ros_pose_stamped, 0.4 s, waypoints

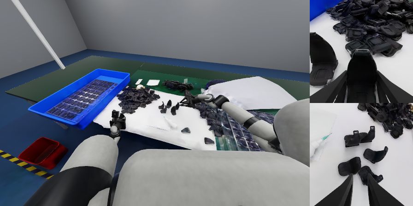R 553 -129 105, 23 75 -63, 97 -10 24, 21. L 474 317 19, 93 -1 -36, -1 -100 -1, 42. Base. Camera 64 62 595, 71 1 -70, 2 -100 0
right_pose: {position: {x: 0.5532, y: -0.1291, z: 0.1054}, orientation: {x: -0.634, y: -0.641, z: -0.383, w: 0.201}}
right_gripper: {position: 0.0213}
left_pose: {position: {x: 0.4738, y: 0.3168, z: 0.0191}, orientation: {x: 0.826, y: -0.007, z: 0.564, w: 0.001}}
left_gripper: {position: 0.0417}
base: {forward: 0.0000, left: 0.0000, turn_left: 0.000}

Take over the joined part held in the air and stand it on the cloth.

right_pose: {position: {x: 0.5643, y: -0.1197, z: 0.0804}, orientation: {x: -0.634, y: -0.641, z: -0.385, w: 0.198}}
right_gripper: {position: 0.0228}
left_pose: {position: {x: 0.4732, y: 0.3147, z: 0.0221}, orientation: {x: 0.824, y: -0.008, z: 0.566, w: 0.003}}
left_gripper: {position: 0.0591}
